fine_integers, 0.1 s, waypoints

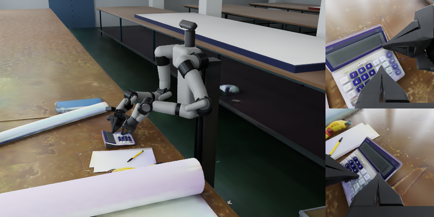R 514 79 32, 48 66 -58, 71 -68 -18, 0. L 471 126 34, 47 -43 -77, -54 -83 14, 0. Base. Camera 853 1862 823, -31 -89 -34, -94 33 0
51351,7924,3237,-22685,-8480,-10348,0,47066,12604,3386,26006,-6943,8577,0,0,0,0

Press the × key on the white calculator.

50760,7869,2439,-22819,-8479,-10041,0,46787,12884,2827,26033,-6932,8566,0,0,0,0
